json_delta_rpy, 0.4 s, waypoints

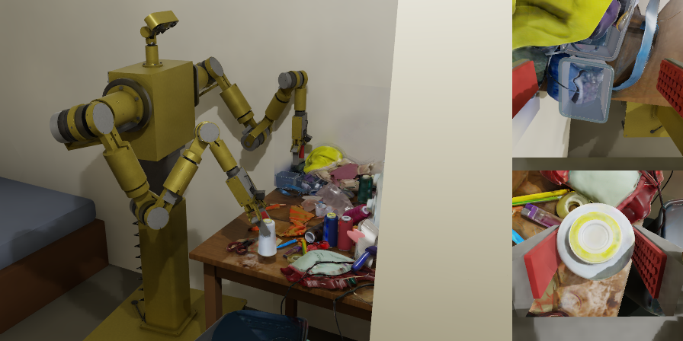R 491 -206 128, 51 8 -86, 15 -99 0, 49. L 410 432 128, 0 -2 -100, 1 -100 2, 83. Camera 990 -1676 884, -32 88 -34, 94 34 0

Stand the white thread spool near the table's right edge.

{"right": {"position": {"x": -1.4, "y": -0.6, "z": -6.5}, "rotation": {"roll": 0.1, "pitch": 0.1, "yaw": -0.3}, "grip": 0.50}, "left": {"position": {"x": 0.1, "y": 0.1, "z": 0.0}}}
